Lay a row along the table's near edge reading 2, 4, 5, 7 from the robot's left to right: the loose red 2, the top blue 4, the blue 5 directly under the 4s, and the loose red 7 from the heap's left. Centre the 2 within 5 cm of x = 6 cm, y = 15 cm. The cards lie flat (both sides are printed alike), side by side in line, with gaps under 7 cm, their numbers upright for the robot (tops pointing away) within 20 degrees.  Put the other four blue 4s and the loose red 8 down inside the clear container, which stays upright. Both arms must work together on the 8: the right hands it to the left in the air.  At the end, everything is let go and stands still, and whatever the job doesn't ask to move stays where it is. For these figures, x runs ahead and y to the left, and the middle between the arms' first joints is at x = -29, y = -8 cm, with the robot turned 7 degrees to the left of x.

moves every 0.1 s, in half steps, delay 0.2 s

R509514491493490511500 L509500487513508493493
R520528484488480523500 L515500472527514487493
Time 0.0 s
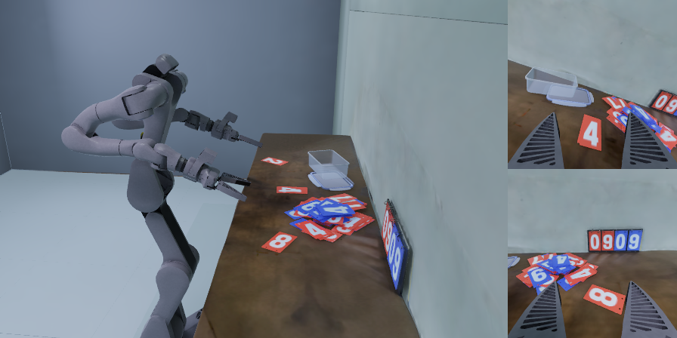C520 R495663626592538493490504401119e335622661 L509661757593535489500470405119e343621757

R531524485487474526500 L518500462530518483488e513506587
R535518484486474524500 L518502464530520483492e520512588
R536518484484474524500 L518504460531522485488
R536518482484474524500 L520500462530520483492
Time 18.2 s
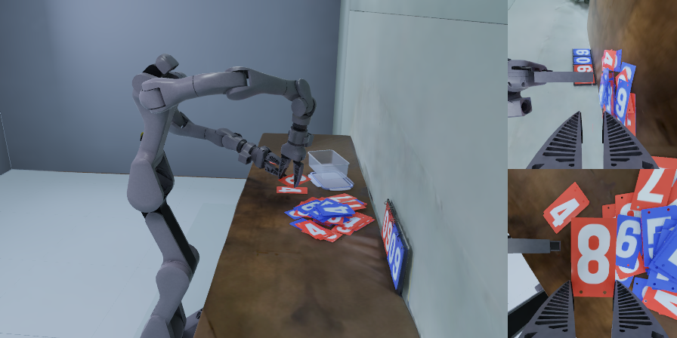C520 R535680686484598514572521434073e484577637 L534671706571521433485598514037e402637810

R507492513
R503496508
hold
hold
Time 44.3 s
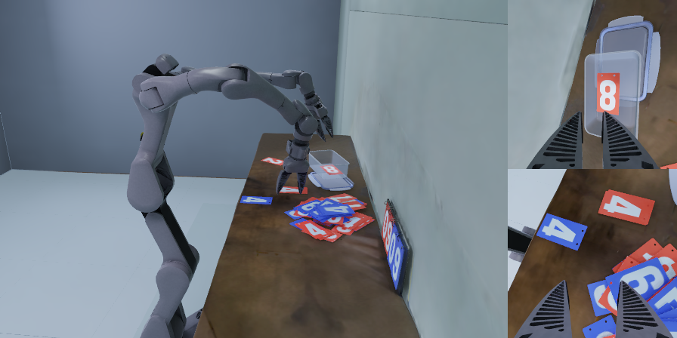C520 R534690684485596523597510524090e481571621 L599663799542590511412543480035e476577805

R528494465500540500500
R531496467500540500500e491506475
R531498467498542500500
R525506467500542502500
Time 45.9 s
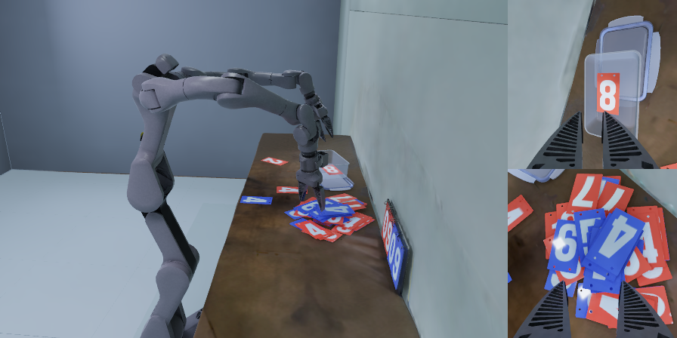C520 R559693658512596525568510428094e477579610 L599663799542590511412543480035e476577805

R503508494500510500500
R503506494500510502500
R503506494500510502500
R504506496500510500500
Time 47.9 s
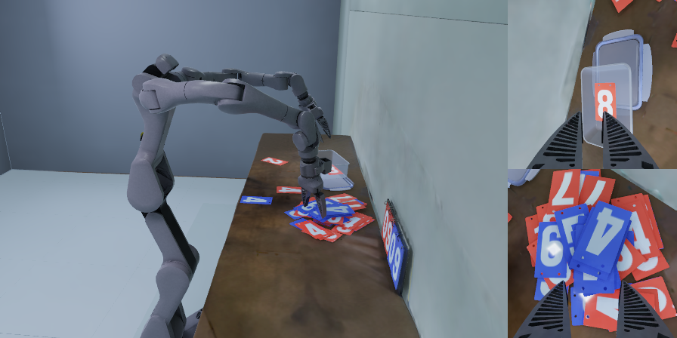C520 R562699655515596523558511419094e477584611 L594662790550586505415550485035e467578812

R504508500 L465508474497506490500
R502506500 L465508472497508490500
R502506500 L461502456496512484500
R504506500 L450506449496512484500
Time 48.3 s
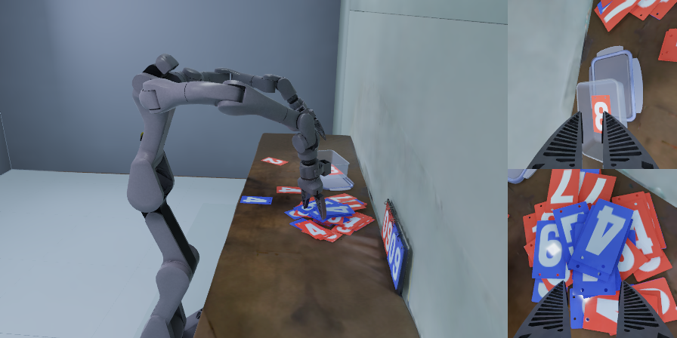C520 R562701656515596523558510419094e477585611 L587661781557582499419557489035e459579817

R504504498 L465508472499508490500
R504502500 L465508472499508490500
R502504500 L459504454496512484500
R502506500 L432546445495516487500e425554512
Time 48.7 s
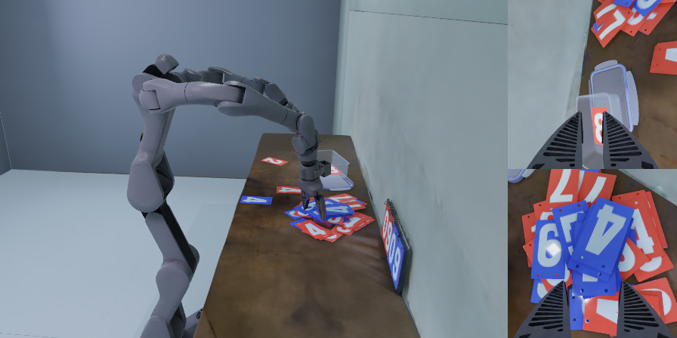C520 R562702656515596523558510419094e477585611 L581658771567574491426567494035e450578821

R504504498 L431560457495516492500e433552511
R504500498500500498495 L419556440495520488500e421552515
R504500498500500498495 L409556425494524483500e409570518
R504498498 L401556418494526479500e400592521
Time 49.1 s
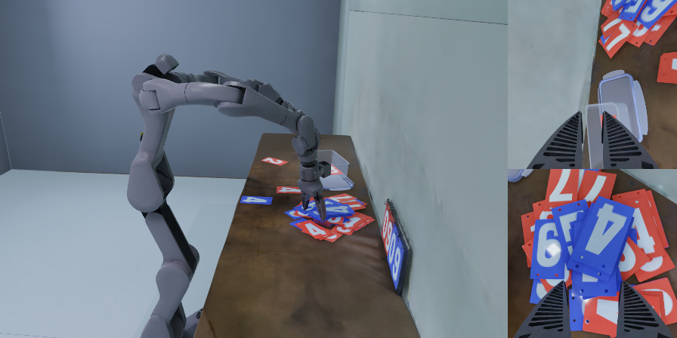C520 R561703656515596523558510419093e477586611 L579654765573567486432573496035e443584823

R504496500500500498492 L394554415491526477500e388608520
R504496500500500500495 L391556421491526475500e383608517
R504496500 L398556435492522479500e391592512
R502498498498500500492 L407560440492520485500e412568503
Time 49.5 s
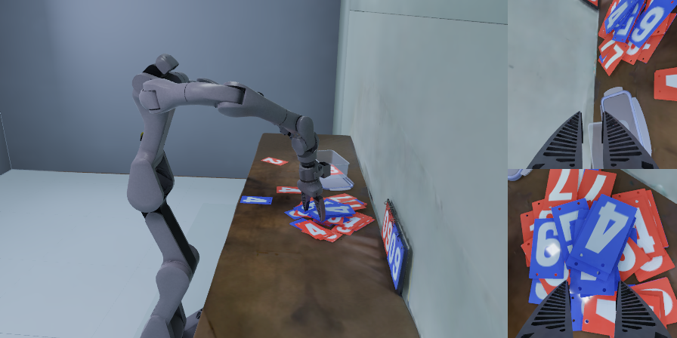C520 R561703656516596523558510419085e477586610 L572655753578558476441581502035e435593824

R498500496498500500495 L429544439493516487500
R498500498500500500494 L447524441492516483500
L450518443494516483500
L450522445494516485500
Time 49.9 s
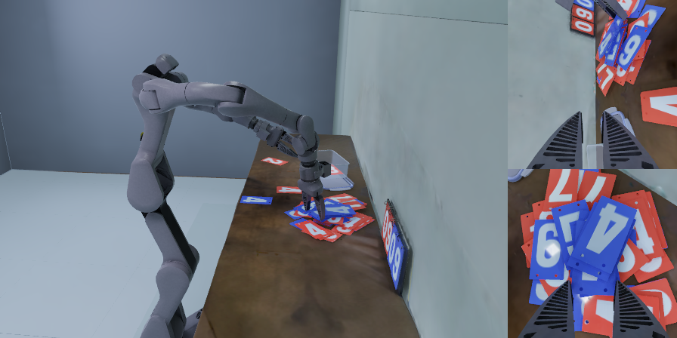C520 R562702656516596523558510419076e477586611 L556661740582543463456590505035e419607826

L452520443494516485500
L470514465497510490500
L470512465497508488500
L463514452496512484500e495528490
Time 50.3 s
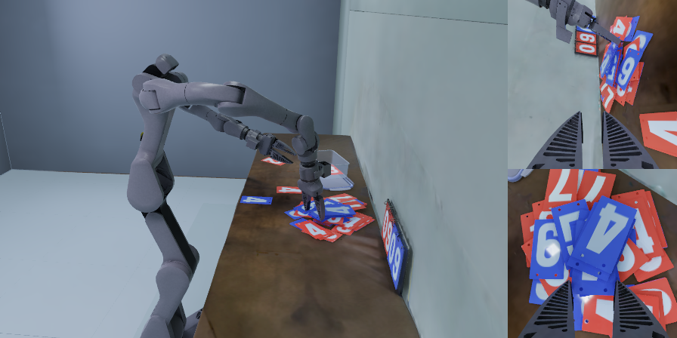C520 R562702655516596523558510419075e477586611 L545664727582530451469595506035e415611825

L460512444496514482500
L476504464497510488500
L478504466497510488500
L469508455496510484500
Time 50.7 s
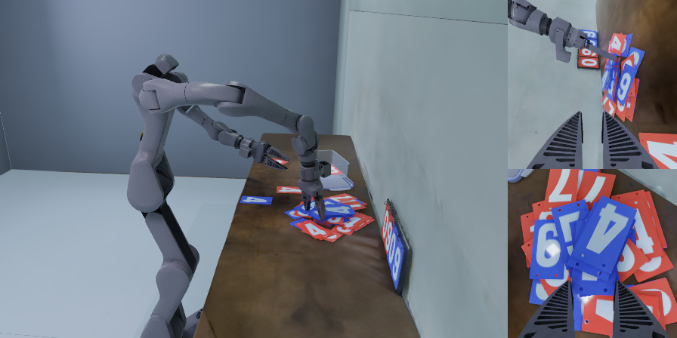C520 R562702656516596523558510419075e477586611 L537667717580520443479598505035e414616823

L469508455496510484500
L478504464497508488500
L490500481497504494500
L492500485497504494500
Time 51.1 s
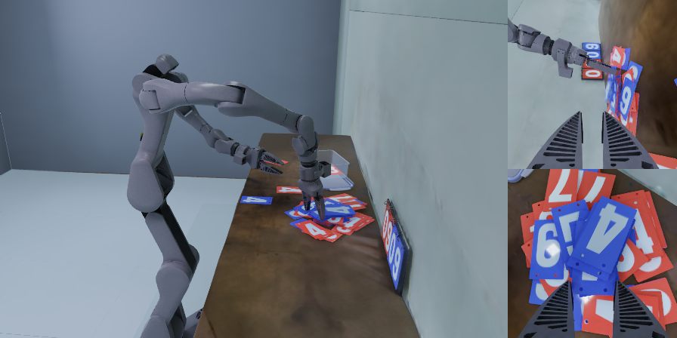C520 R562702655516596523557510419075e477586611 L530669709577512437488599504035e415621821

L486504481499506492500
L488504481499506492500
L490502485499504494500
L493500487
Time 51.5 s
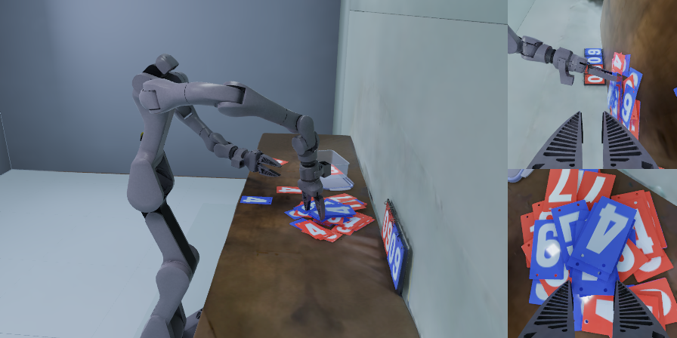C520 R562702655516596523557510419075e477586611 L527670705575508435493600503035e415624819

L493500489498502496500
L495500492
L495502492500502496500
L493500491
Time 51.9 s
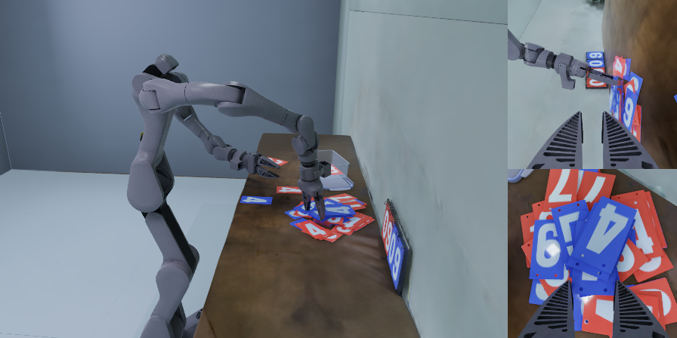C520 R562702655516596523557510419075e477586611 L525670703574505433495600502035e415626818

L493500491500504498500
R500500502500500500495 L495500494
R500500502500500500506
hold
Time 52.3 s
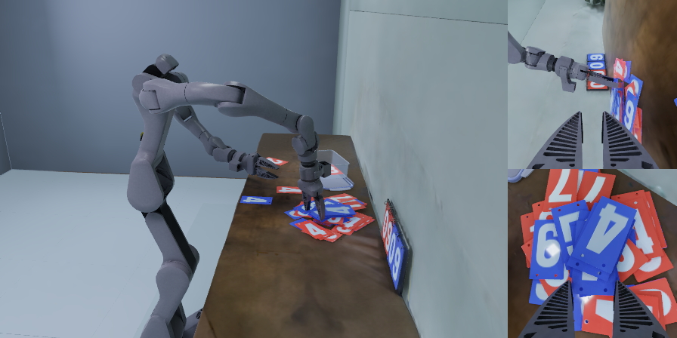C520 R562702655516596523557510419075e477586611 L524670701573504432497600502035e415627818

hold
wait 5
R500488498
R500478498
R496470500
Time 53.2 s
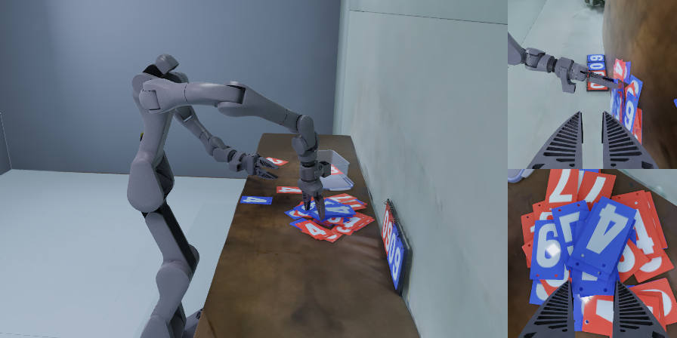C520 R562702656516596523558510419075e477586611 L524671701573504432497600502035e415627818

R494468505500498500500
R487466511498492498500
R478466516498488498500
R468462522498484498500
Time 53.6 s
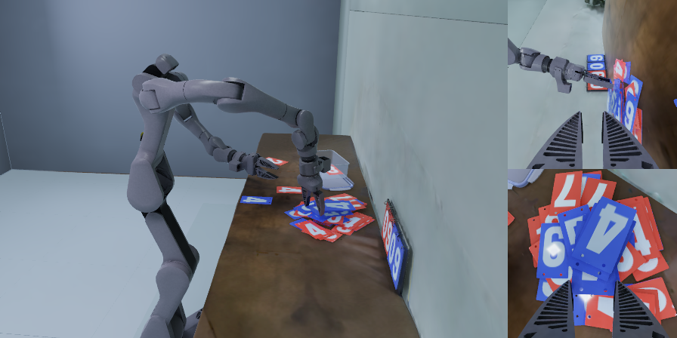C520 R561697657516596523559510420075e477581609 L524671701573504432497600502035e415627818

R465460526498480498500
R459458531500480496500
R455458533500480496500e483476476
R457460535500480496500e486480481
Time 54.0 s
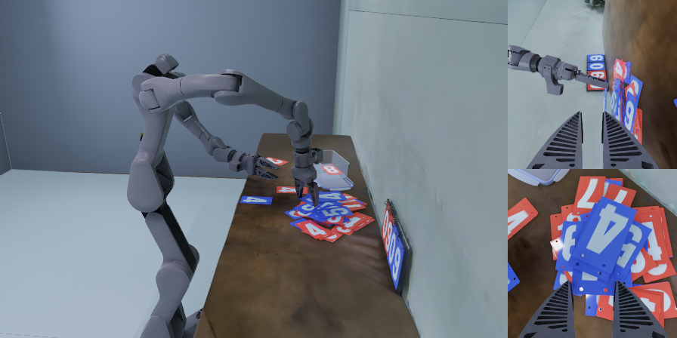C520 R553690663514596524568508427075e475575607 L524671701573504432497600502035e415627818

R451468529498480498500
R453470531498480498500
R459472531498482496500
R472482521498486498500
